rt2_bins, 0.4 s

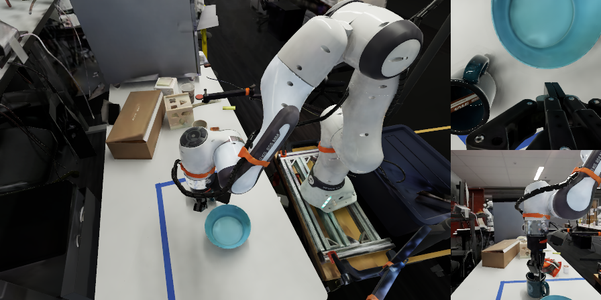R 473 35 168, -2 0 -100, 39 92 0, 0. Camera 469 434 899, -11 -66 -74, -99 17 0

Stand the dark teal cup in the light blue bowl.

0 133 109 124 128 129 123 141
